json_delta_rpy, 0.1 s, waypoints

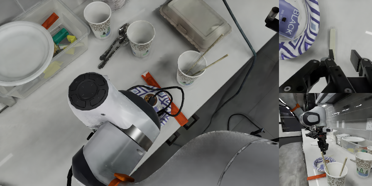R 466 -108 50, 3 -1 -100, 13 99 -1, 36. Camera 319 -20 768, 15 -29 -95, -90 -44 0

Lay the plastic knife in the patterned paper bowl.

{"arm": {"position": {"x": 11.4, "y": -15.2, "z": -18.4}, "rotation": {"roll": 0.8, "pitch": 1.5, "yaw": 3.2}, "grip": 0.40}}
